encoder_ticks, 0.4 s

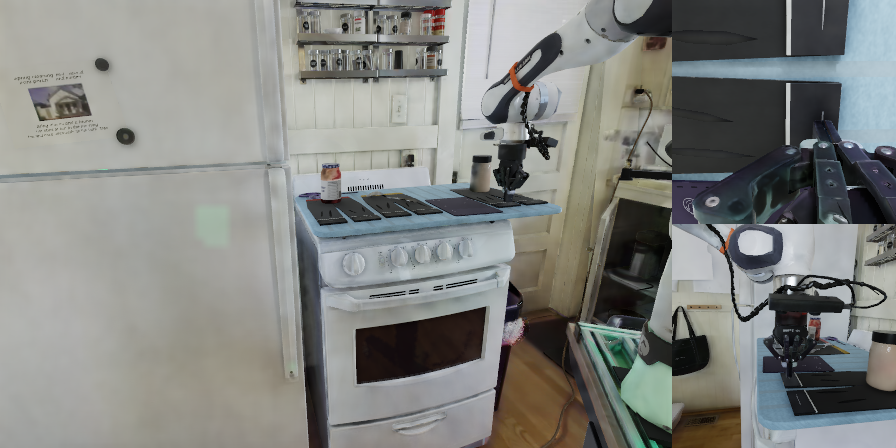R joints -29 5 -35 -118 2 120 -100, 501 248 72, -1 -2 -100, -83 -56 2, 1. Camera -641 331 311, 88 37 -28, 38 -92 -4
1719,2100,1649,709,2069,3417,910,1

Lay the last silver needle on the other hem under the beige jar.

1723,2103,1642,706,2077,3428,901,0
